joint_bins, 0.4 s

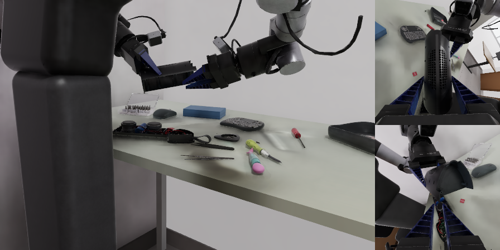R joints -63 -48 79 -58 23 -79 8, 310 -57 148, -37 88 -31, 80 14 -58, 23. L joints -8 20 -2 -121 69 87 100, 293 33 157, 15 -81 -56, -64 -51 58, 73. Camera -459 -654 256, 77 59 -23, 61 -79 2

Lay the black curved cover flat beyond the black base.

136 122 116 125 95 129 160 59 119 127 145 154 169 114 121 79
